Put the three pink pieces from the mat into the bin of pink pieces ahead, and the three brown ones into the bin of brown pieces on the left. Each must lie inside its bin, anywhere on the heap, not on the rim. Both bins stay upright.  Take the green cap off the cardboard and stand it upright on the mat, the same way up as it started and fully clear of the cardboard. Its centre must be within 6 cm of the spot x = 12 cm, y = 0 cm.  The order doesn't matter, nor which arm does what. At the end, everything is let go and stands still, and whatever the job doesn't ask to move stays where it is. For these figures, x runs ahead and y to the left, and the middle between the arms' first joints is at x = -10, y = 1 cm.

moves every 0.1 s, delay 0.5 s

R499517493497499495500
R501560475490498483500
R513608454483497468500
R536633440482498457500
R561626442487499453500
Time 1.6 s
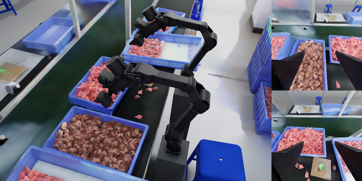C543 R493666540428565524530498595087 L457671428427566518526503597087

R570598455493500458500
R554558476498501472500
R524521491500500489500
R505504498
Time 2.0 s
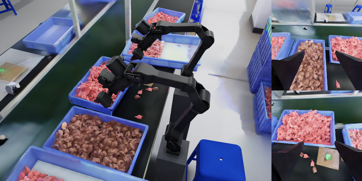C543 R496695527450586510527505596086 L457671428427566518526503597087

R499500500
hold
hold
R500505500500500500462
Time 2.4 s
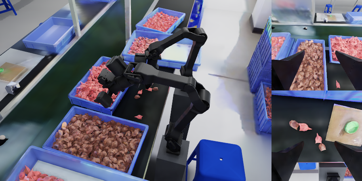C543 R518728511496600501529500596086 L457671428427566518526503597086

R499511500500501500462
R500516500500500500476
R499515500
R500515500500500500508
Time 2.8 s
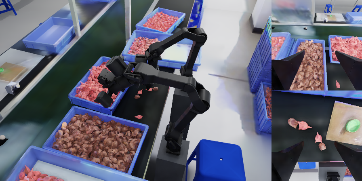C543 R519729511496600501529500596086 L457671428427566518526503597086

R499512499
R500506500500500500460
R500502500500500500460
R500501501501500500468
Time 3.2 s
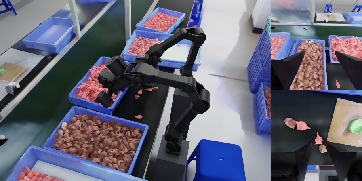C543 R519734511496600501529500596051 L457671428427566518526503597086

R500500500500500500484
R500500500500500500484
R500500500500501500484
R500476500
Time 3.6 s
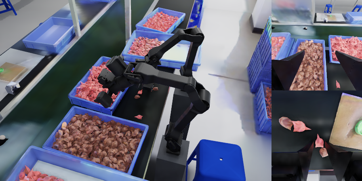C543 R519737511496600501529500596018 L457671428427566518526503597086

R500453499
R480450495499506505490
R461460490497512510490
R450465488496516512490
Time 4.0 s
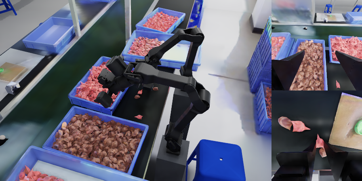C543 R519737511496600502529499596017 L457671428427566518526503597086

R451465488495516511490
R471479493497510506490
R491493497499503502490
hold
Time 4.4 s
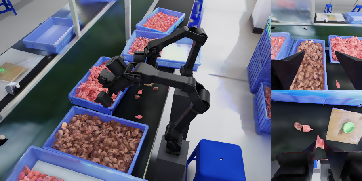C543 R511720509490599501536503593017 L457671428427566518526503597086

hold
hold
hold
R491500499499503502490
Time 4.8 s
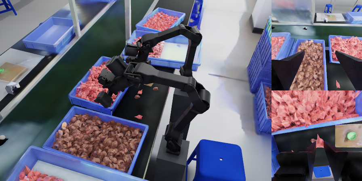C543 R499711506480598499549510587017 L457671428427567518526503597086

R467500493496509506490
R439501486493516512490
R421503481489520515490
R419505479487521515490
R431505480488518513490
R456504486492512509490
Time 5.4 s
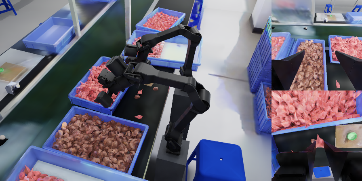C543 R496712506479598499551512585017 L457671428427567518526503597086

R482502494496505504490
R496502499
hold
hold
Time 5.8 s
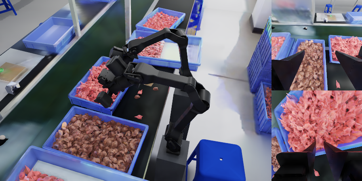C543 R467714499460591494567534566017 L457671428427567518526503597086

hold
R501507500
R501512500501499499490
R501514499
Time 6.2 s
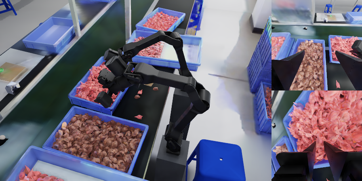C543 R459715496454589493570541559017 L457671428427567518526503597086

R500507499501500499526
R500502500500500500526
R500498501500500500523
R500498500
R520486502503495499505
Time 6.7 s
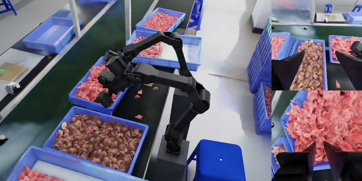C543 R459718496455589493570540559017 L457671428427567518526503597086

R538475506506489498507
R549469507508486497510
R549469507508487497505
R548469507507487497500
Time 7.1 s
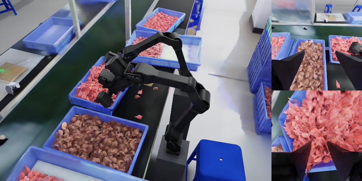C543 R459719496455589493570539560041 L457671428427567518526503597086

R547468507507486497500
R529481504505491498500
R510494501502497499500
hold
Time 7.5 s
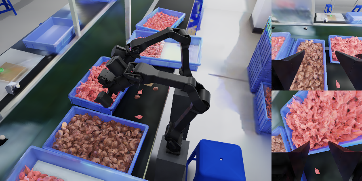C543 R476707498459591494560532573055 L457671428427567518526503597086

hold
hold
hold
hold
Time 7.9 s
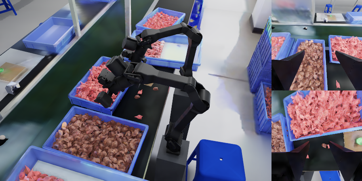C543 R488699500463593495551525583054 L457671428427567518526503597086

R501503500501497500500
R501506500503493499500
R503510500505489497500
R503512501507486497500
R504515501508484496500
R505518501509481495500
R506519500509478495500
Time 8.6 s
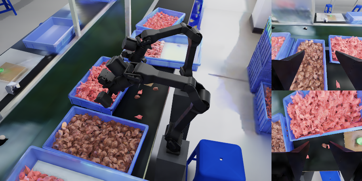C543 R488700500463593495548523585054 L457671428427567518526503597086

R507520501509476495500
R508520501509475494500
R509521501509474494500
R509522501509473494500
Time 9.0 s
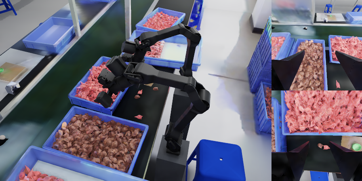C543 R489705500469595497529513595054 L457671428427567518526503597086

R510522502508472493500
R510521502507472493500
R511520501506472493500
R512520502506473493500
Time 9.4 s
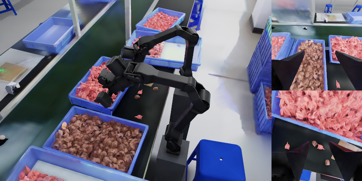C543 R492712500477597499499501600054 L457671428427567518526503597086

R511519502505475493500
R510517502504476494500
R510515501503478495500
R509513501503480495500
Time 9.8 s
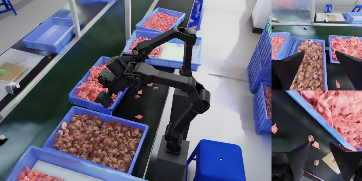C543 R496722501487599502457493590054 L457671428427567518526503597086

R508511502502483495500
R507509501501486496500
R505506501501490497500
R503504500501495498500
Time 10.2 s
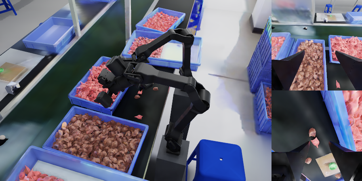C543 R501728502495600503429494570054 L457671428427567518526503597086

R501502500
hold
hold
hold
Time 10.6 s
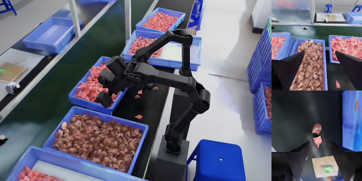C543 R503732502499600505416497554054 L457671428427567518526503597086

hold
R501502500
R501503500
R500504500
R500504500
R500505500
R500505500499499501500
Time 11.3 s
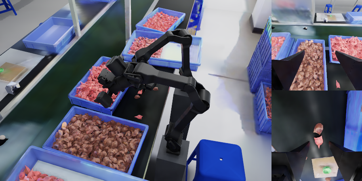C543 R504733502500600505415497553054 L457671428427567518526503597086

R500505500
R500505500
R500504500
R501505500
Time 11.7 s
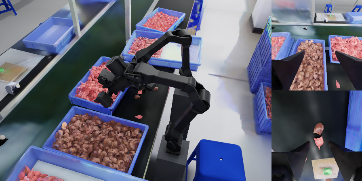C543 R504734502500600505415497553054 L457671428427567518526503597086

R500504500
R500503500
hold
hold
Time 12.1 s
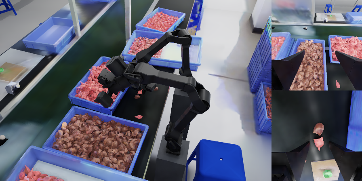C543 R504736502499600504415497552054 L457671428427567518526503597086

hold
R501500500500500499460
R500500500500500500460
R500499500500500500461
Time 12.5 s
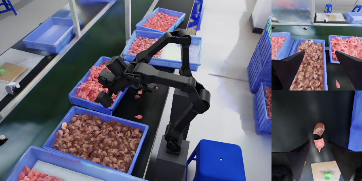C543 R504737502499600504415497552054 L457671428427567518526503597086

R500500500500500500479
R500500500500500500480
R500500500500500500480
hold
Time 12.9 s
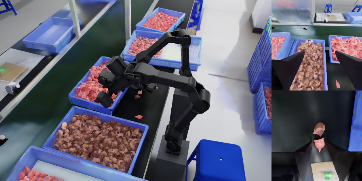C543 R504738502499600504415497552023 L457671428427567518526503597086

R500476500
R499453500
R484446504499508503490
R469452508498514505490
R460454509498518507490
R461454509498518506490
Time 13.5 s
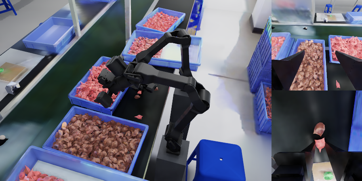C543 R504736502499600504415497552022 L457671428427567518526503597086

R477473505498511503490
R492491502499503501490
hold
hold
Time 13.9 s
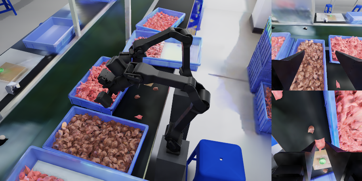C543 R495717504495600503422494562022 L457671428427567518526503597086

hold
hold
R497501500500503501490
R491504501499509503490
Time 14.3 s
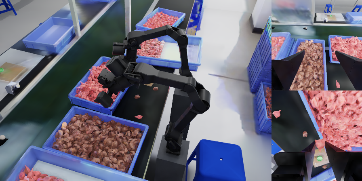C543 R487708506491600502431492572022 L457671428427567518526503597086

R483507503497516506490
R474510505495522508490
R470511506494527510490
R469511506493529511490
R470510507492528510490
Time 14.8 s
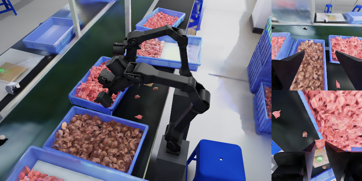C543 R486708506490599502434491575022 L457671428427567518526503597086

R473509507492524509490
R479507506494519507490
R487504503496512505490
R495502502498505502490
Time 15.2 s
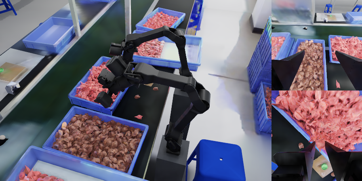C543 R477712508479598501460490591022 L457671428428567518526503597086

hold
hold
hold
hold
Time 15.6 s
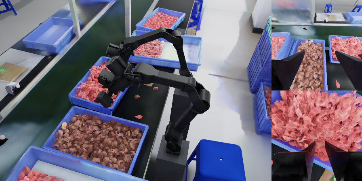C543 R467715510468595501491496600022 L457671428428567518526503597086

R501506500
R501512499
R501513499
R500506500501500500522
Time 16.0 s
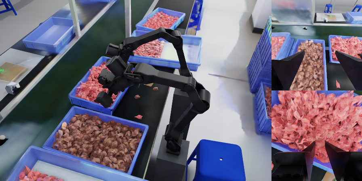C543 R466716511467594501494497600022 L457671428428567518526503597086

R500501500501500500522
R499499500500500500520
R499498500
R509487517500505503500
R519475534500510507506
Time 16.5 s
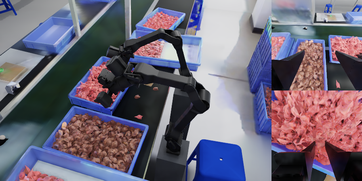C543 R467720511467595501494497600022 L457671428428567518526503597086

R525470542500512509505
R524468541501512510500
R524467541501512509500
R524467541501512509500
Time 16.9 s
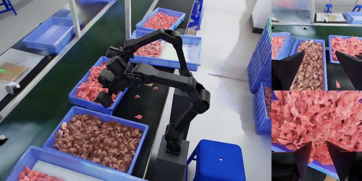C543 R468718512467594502495496600041 L457671428428567518526503597086

R525468542502512509500
R525469541502512509500
R524467541503512509500
R524467541503512509500
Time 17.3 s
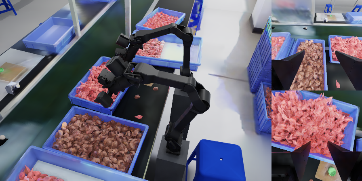C543 R478705529455589509513496599046 L457671428428567518526503597086

R524467541503511508500
R525467541503511508500
R525467541504512508500
R525467541505512508500
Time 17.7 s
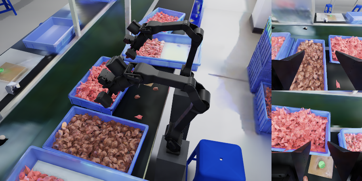C543 R486693544448583519529496596046 L457671428428567518526503597086

R514480524503507505500
R504493508501502502500
hold
hold
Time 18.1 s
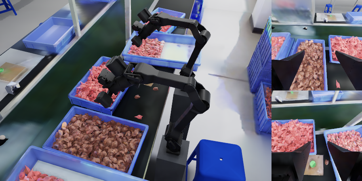C543 R497680561443576532544496589046 L457671428428567518526503597086

L500501503
L499504510502500497500
L499509521504501493500
L500513532506501490500
